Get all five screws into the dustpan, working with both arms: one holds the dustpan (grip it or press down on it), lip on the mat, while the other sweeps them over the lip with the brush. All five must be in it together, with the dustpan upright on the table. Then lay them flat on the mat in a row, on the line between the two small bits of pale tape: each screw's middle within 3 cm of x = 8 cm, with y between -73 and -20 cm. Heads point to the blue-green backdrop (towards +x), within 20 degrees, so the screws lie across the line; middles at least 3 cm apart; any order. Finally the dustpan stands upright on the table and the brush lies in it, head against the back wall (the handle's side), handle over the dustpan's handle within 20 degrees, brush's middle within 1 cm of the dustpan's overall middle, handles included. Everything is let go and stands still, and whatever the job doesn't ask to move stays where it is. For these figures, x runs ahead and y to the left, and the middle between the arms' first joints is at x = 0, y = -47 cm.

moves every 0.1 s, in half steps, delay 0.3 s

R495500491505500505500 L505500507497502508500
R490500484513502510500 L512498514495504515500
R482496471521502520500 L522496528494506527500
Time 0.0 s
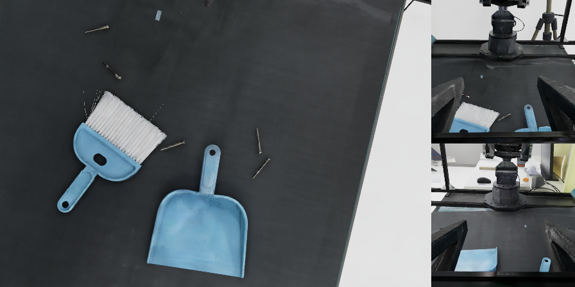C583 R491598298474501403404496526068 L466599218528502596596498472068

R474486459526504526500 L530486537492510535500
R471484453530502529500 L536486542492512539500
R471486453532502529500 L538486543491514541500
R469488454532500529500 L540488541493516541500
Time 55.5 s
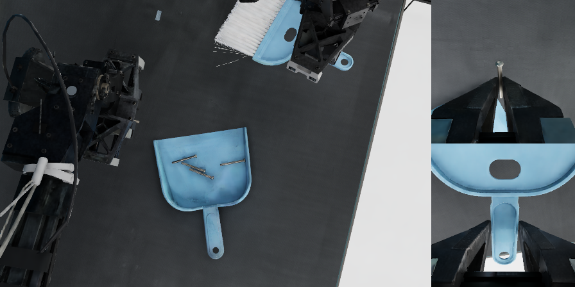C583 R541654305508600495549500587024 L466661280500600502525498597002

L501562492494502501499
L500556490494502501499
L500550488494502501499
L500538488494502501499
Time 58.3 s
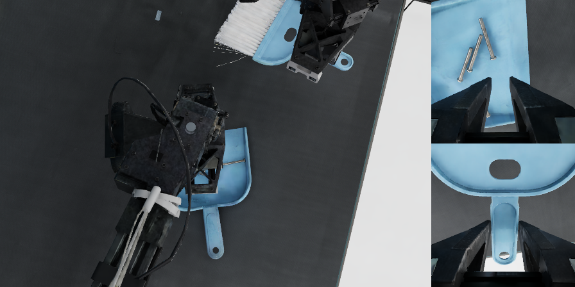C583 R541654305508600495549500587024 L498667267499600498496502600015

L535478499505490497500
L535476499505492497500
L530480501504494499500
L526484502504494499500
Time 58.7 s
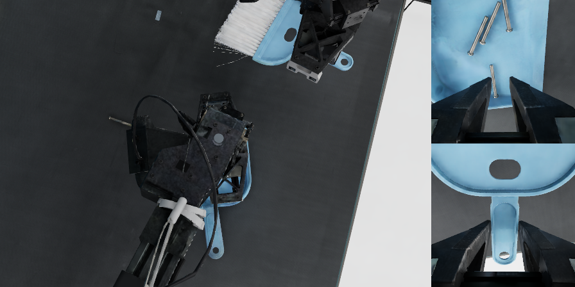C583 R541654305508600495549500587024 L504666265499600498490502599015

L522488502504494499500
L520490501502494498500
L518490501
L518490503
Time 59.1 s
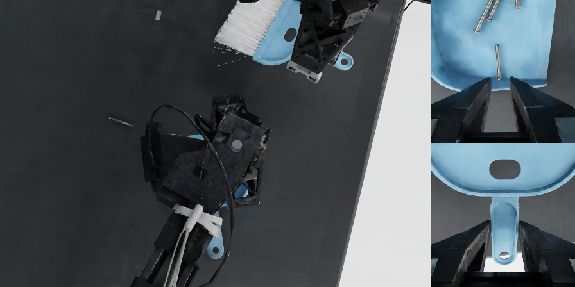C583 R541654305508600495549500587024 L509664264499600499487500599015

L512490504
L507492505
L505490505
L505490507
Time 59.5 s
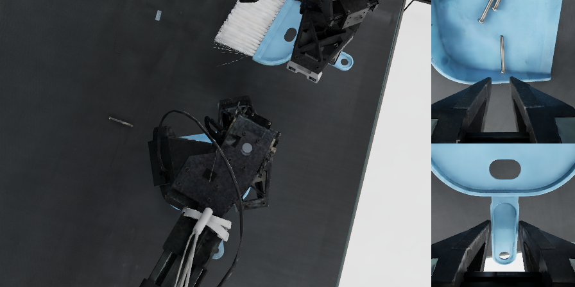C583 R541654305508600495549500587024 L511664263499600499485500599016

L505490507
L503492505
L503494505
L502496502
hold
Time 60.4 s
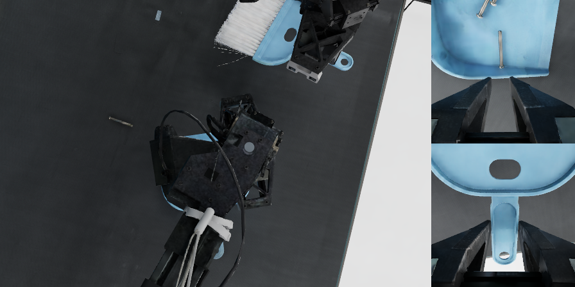C583 R541654305508600495549500587024 L512663264500600500485500599016

L477510492
L482508497
L488510502
L490510500
L490510498
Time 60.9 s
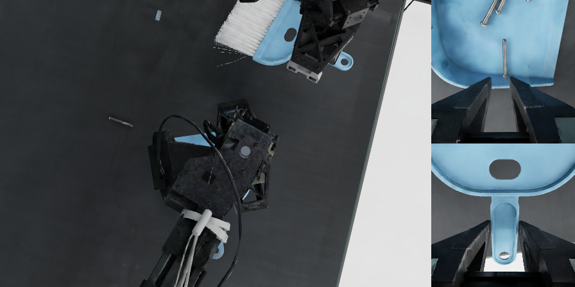C583 R541654305508600495549500587024 L511667262499600500483500599016

L490512498
L488514498
L488518498
L488520496
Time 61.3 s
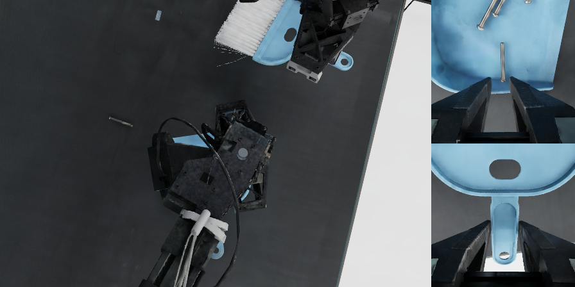C583 R541654305508600495549500587024 L511668263500600501483499599016

L488518496
L487514494
L487510494
L487510494
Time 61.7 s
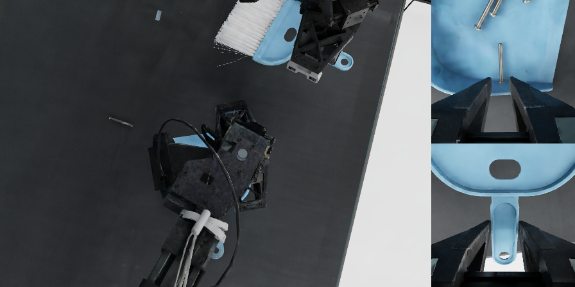C583 R541654305508600495549500587024 L511669263501600502483498599016

L488508496
L488508496
L490506498
L492504501
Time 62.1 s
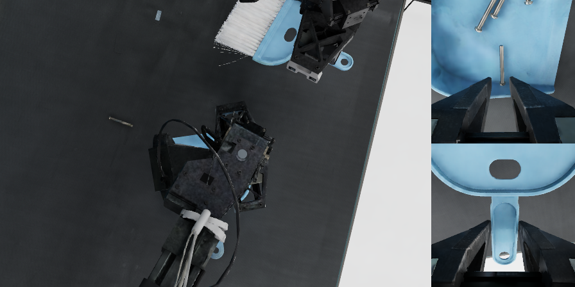C583 R541654305508600495549500587024 L511670263500600502483498599016

L496502499
hold
hold
hold
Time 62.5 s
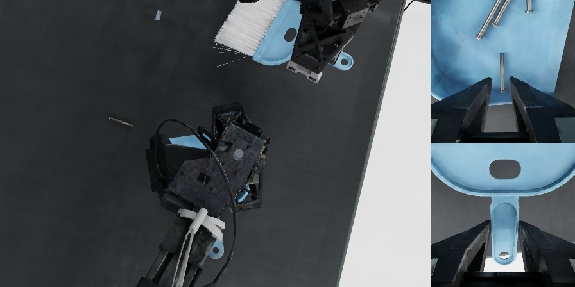C583 R541654305508600495549500587024 L509671263500600501483499598016

hold
L500506500
L498512502
L498518502
L498522500
L498516500
L498510500
L498506500
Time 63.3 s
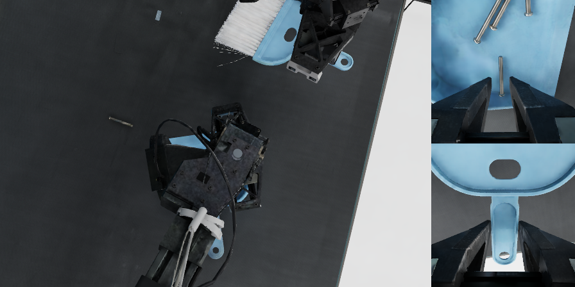C583 R541654305508600495549500587024 L509673263500600501483499599016

L498504500
L498504500
L498502500
L498502500498498500484
L498502500498498500484
L498500502500500500494
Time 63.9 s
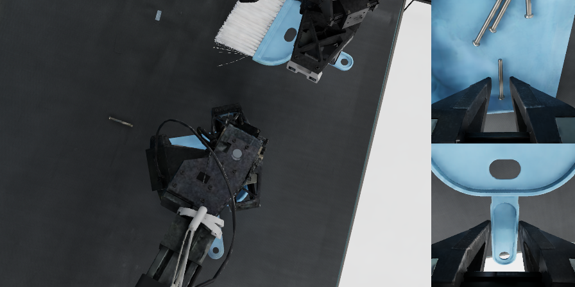C583 R541654305508600495549500587024 L509673263500600501483499599016

hold
hold
hold
hold
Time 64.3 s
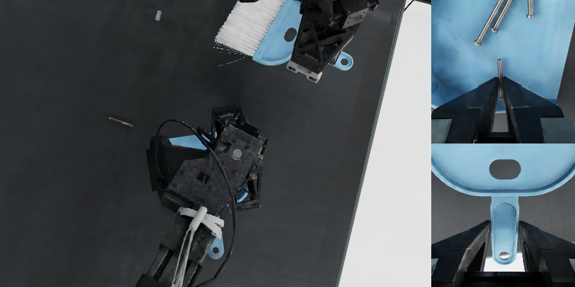C583 R541654305508600495549500587024 L509673263500600501483499599002

hold
L498482500
L498464502
L498436502
L503408505
L511414510507500497499
L513434510509500495499
L513458508507502495499
L513462508507500495499
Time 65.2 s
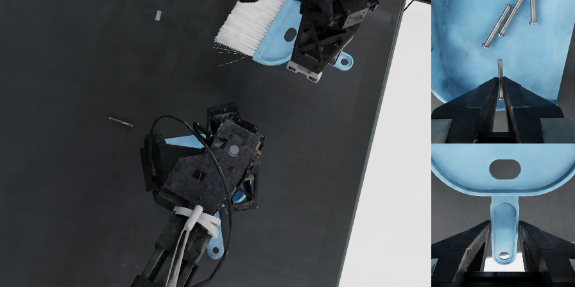C583 R541654305508600495549500587024 L507669261498600497482503598002

L513462510509500497499
L513462510509500497499
L509470508507500497499
L508482503
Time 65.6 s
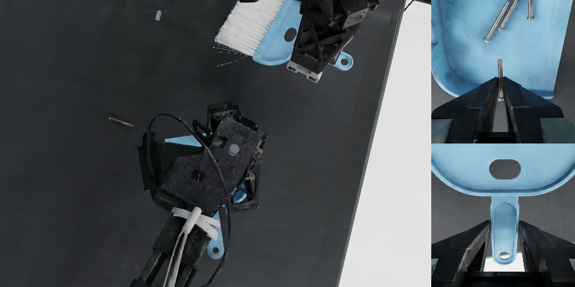C583 R541654305508600495549500587024 L507666262498600497482502598002

L506492501
L504498499
L504498499
L504498499
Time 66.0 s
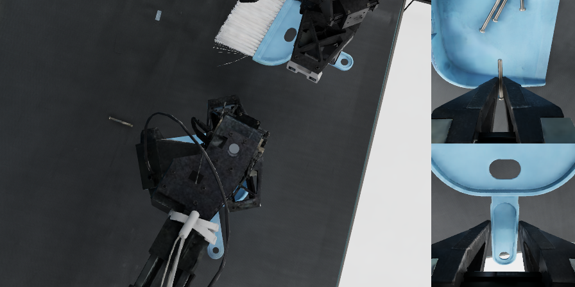C583 R541654305508600495549500587024 L508662263499600500482500598002

hold
hold
hold
hold
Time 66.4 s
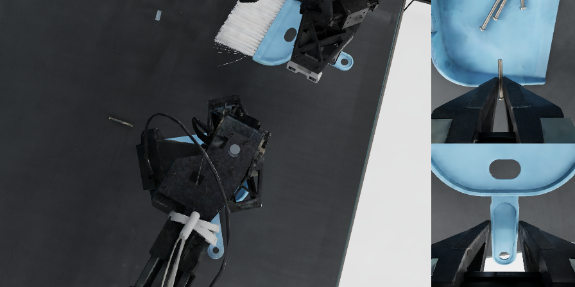C583 R541654305508600495549500587024 L508662263500600500482500598002

hold
L498502500500546500499
L498502500500590500499
L500500500500614500499
L500500500498618500499
L500502500498618500499
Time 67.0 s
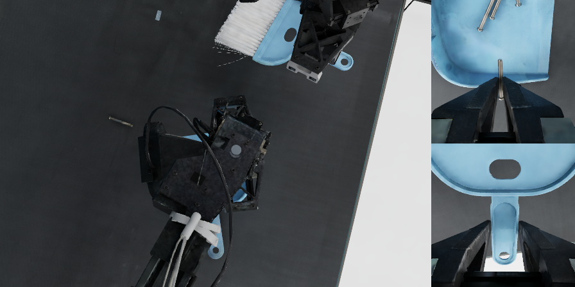C583 R541654305508600495549500587024 L508662263500600501500499600002

L498504500498618500499
L498508500498620500499
L498508500498620502499
L498508500500618500499
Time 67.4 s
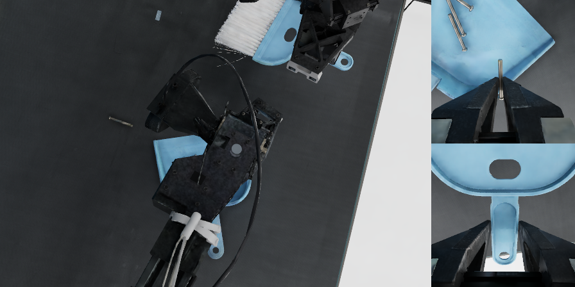C583 R541654305508600495549500587024 L508661263500600501569499573002

L498512500500618502499
L500512498498620502499
L501512496498620502499
L500512498498620502499
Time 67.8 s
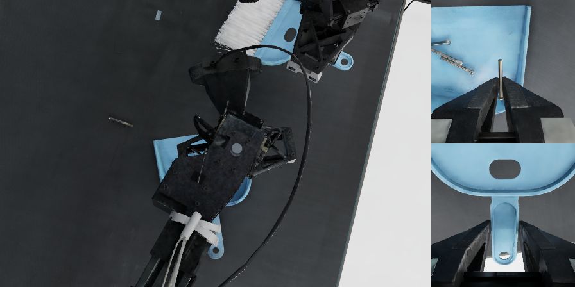C583 R541654305508600495549500587024 L508660264500600501600500504002

L500512498498618500499
L471512503498588500499
L441514505498558500499
L418512507498542500499
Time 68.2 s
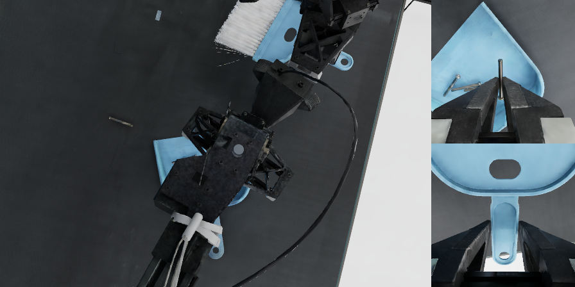C583 R541654305508600495549500587024 L508660264500600501574501432002

L403510513498536500499
L405510511498536500499
L410512506498536500499
L412512506498536500499
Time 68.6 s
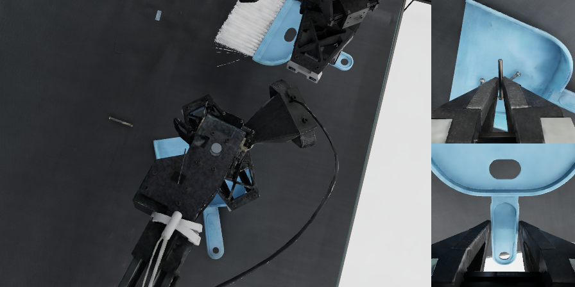C583 R541654305508600495549500587024 L501661265500600501540501408002

L412512504498536500499
L412512504496536499499
L412512504496536499499
L410514504496536499499
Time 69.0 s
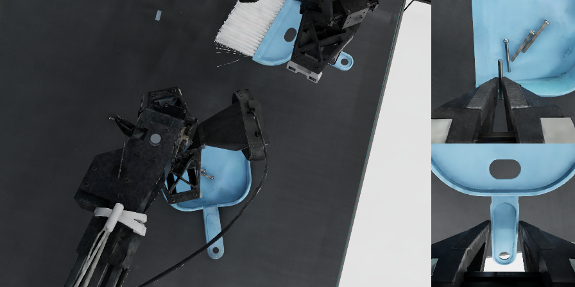C583 R541654305508600495549500587024 L486662268500600501516501401002

L413514502496536499499
L413514502498538500499
L413514502498538500499
L439544498496522499499
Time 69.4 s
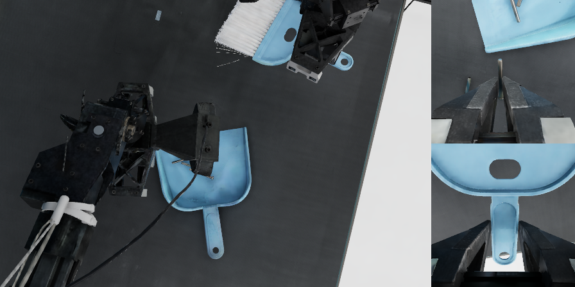C583 R541654305508600495549500587024 L472662270499600501491501400002

L469574493496506499499
L491568491
L500566486492502501499
L499560484490502500499
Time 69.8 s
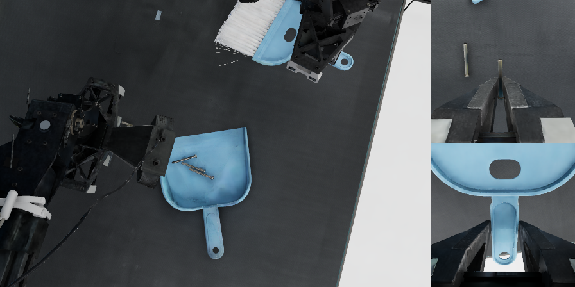C583 R541654305508600495549500587024 L459663272499600503473503404002

L499554482490502500499
L501542482490502498499
L501538482490502498515
L501536482490502498515
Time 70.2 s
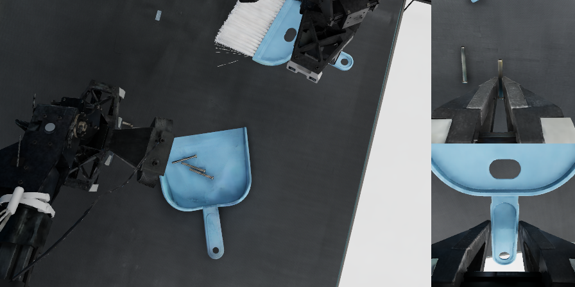C583 R541654305508600495549500587024 L459669273499600504473504404002

L501536482490500498511
L501534482492500499500
L498526486494500501500
L499516492
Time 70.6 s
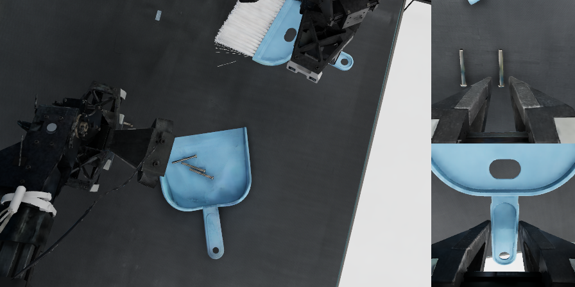C583 R541654305508600495549500587024 L459670273499600503472503404015

L499508496
L499462496
L499420496
L528426492500502500500
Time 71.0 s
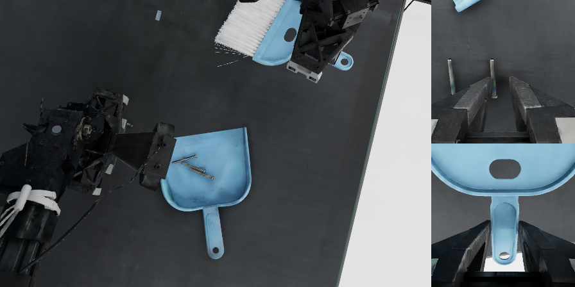C583 R541654305508600495549500587024 L459673271499600501472501404016

L559438497508506499500
L580460493508508499500
L589470486506508499500
L586474481506506499500
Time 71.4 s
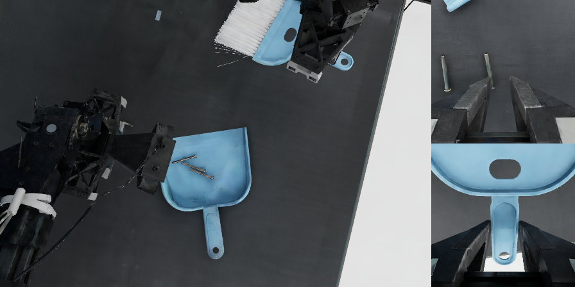C583 R541654305508600495549500587024 L460668268499600496472496404016

L580474482506506499500
L580474482506506499500
L582474483506506499500
L580476482506506499500
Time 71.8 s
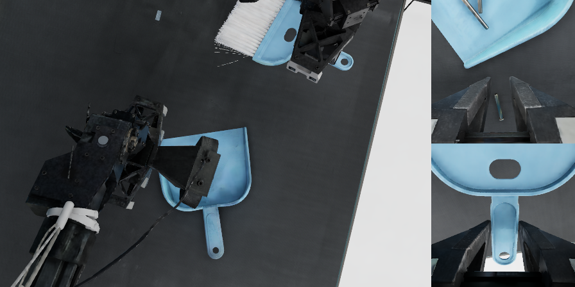C583 R541654305508600495549500587024 L475666265499600497467497406016

L582476483507506497500
L576476484507504497500
L569474489507504497500
L558474495507504497500
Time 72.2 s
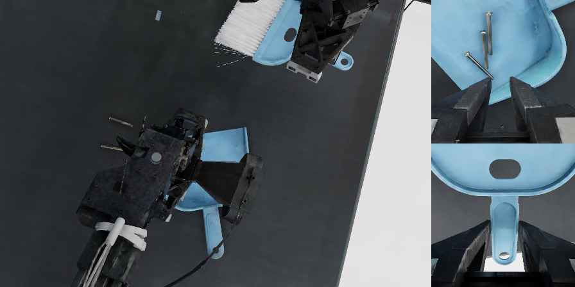C583 R541654305508600495549500587024 L489666260498600497463497407016

L536488504507502497500
L517502509
L506510513
L503514509
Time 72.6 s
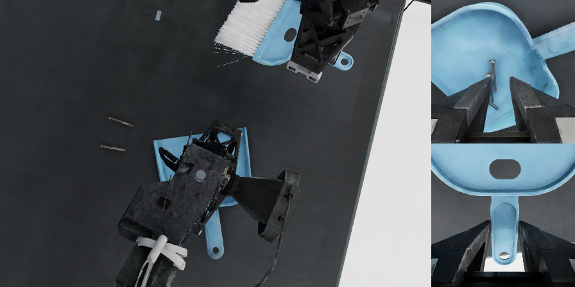C583 R541654305508600495549500587024 L499666256499600498459498409016

L499514506
L501510504
L497514504
L498516502
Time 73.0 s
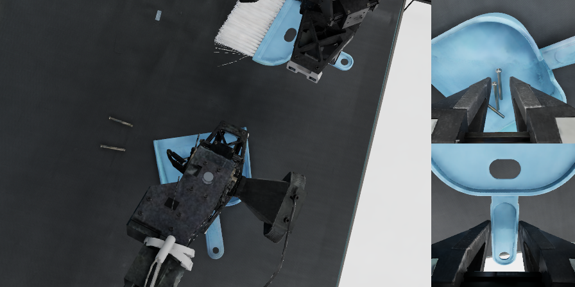C583 R541654305508600495549500587024 L501668257500600500458500409016

L498514502
L498506502
L500502502
hold
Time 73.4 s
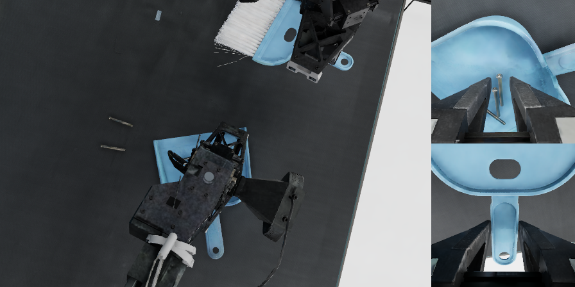C583 R541654305508600495549500587024 L501670257500600500458500409016

hold
L499498504
L499498504
L500498502
hold
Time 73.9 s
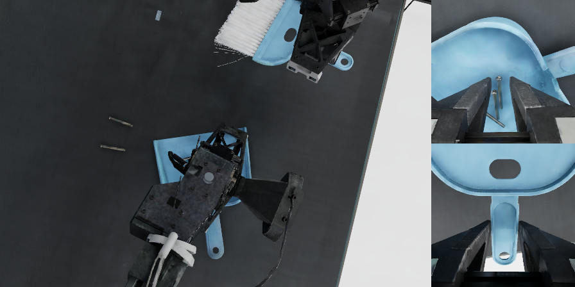C583 R541654305508600495549500587024 L501671257500600500459500409016

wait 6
L500504502
L500510502500498500500
L500516502
L500522502
L498518500
L498512498
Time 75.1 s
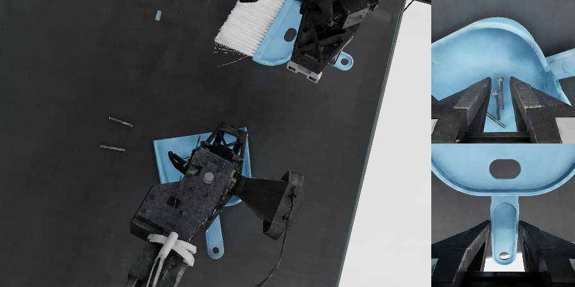C583 R541654305508600495549500587024 L501672258500600501460501408016

L498506498
L496506497
L496504497
L496502497
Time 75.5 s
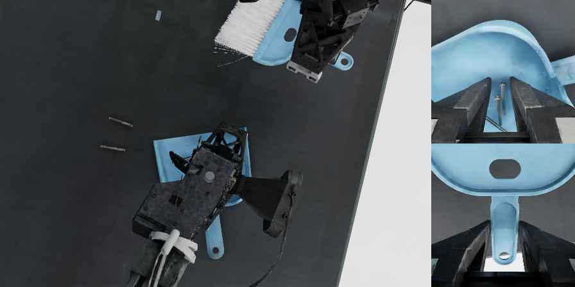C583 R541654305508600495549500587024 L502673258500600501460501408016

L498502498498500502484
L498502498498500502484
L498500500500500500495
hold
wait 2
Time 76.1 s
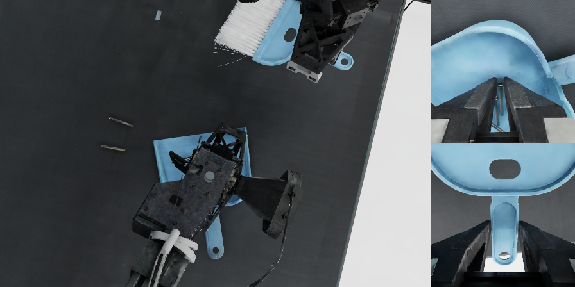C583 R541654305508600495549500587024 L501673258500600500460500408005

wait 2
L500484500
L500466500
L500436502
L503408507
L508416511507500497496
L508440511507500497496
L509464509507502497496
L509468509507502497496
